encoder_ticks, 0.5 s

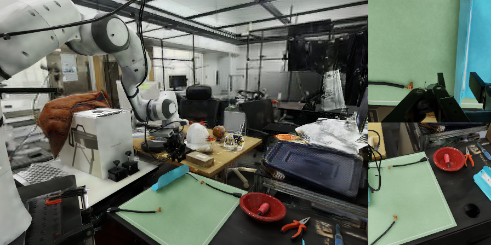R joints 21 54 2 -90 -17 143 20, 631 248 139, 4 -13 -99, -25 96 -14, 38. Camera 146 -540 552, 55 80 -23, 82 -57 -2
2288,2667,2071,1026,1859,3670,2276,38

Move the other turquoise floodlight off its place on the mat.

2300,2720,2069,1059,1855,3687,2295,38
